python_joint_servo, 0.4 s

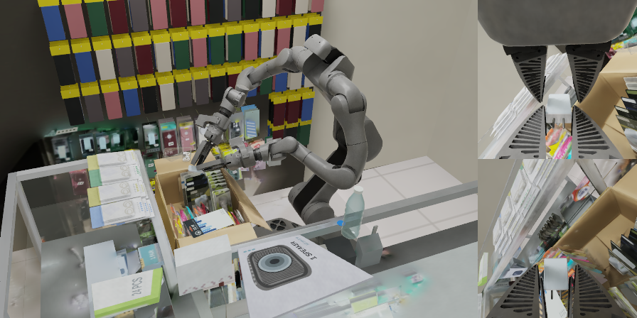R joints -23 -56 -48 -137 129 20 -63, 544 -44 354, 64 34 -69, -42 -59 -69, 66. L joints 52 32 52 -134 23 53 13, 531 -16 340, 92 -28 -26, -38 -60 -71, 49. Camera 898 1486 1443, -28 -78 -56, -94 34 0
right.servo_j([-0.395, -0.974, -0.839, -2.396, 2.248, 0.348, -1.102])
right.gripper.move(0.066)
left.servo_j([0.908, 0.554, 0.900, -2.337, 0.404, 0.921, 0.220])
left.gripper.move(0.049)

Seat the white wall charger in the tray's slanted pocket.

right.servo_j([-0.296, -0.992, -0.964, -2.370, 2.264, 0.395, -1.045])
right.gripper.move(0.052)
left.servo_j([0.909, 0.554, 0.899, -2.337, 0.404, 0.921, 0.220])
left.gripper.move(0.044)
